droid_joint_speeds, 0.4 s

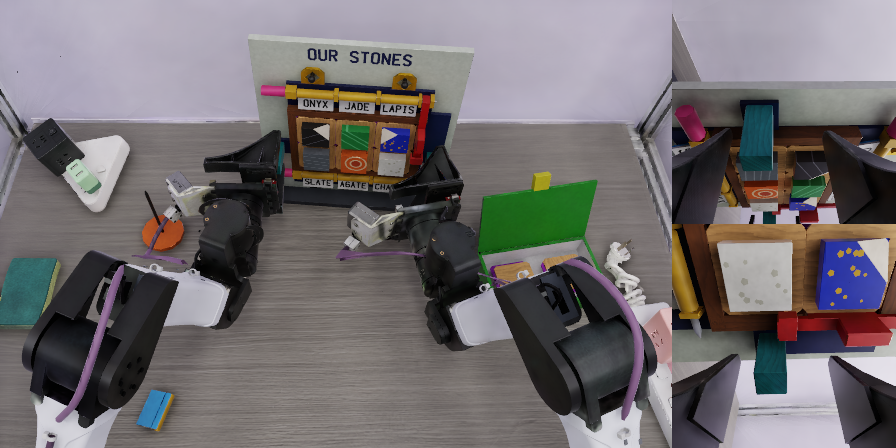R joints 22 132 63 71 12 -91, 554 -149 130, 98 19 3, -3 -1 100, 72. L joints -23 135 72 65 -21 -90, 579 91 136, 100 -3 3, -3 1 100, 73. Camera -11 2 861, 54 -1 -84, -1 -100 1

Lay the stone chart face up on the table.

[0.00, 0.00, 0.00, -0.01, 0.01, 0.02, 0.20, 0.00, -0.01, -0.01, -0.01, 0.00, 0.01, 0.20]
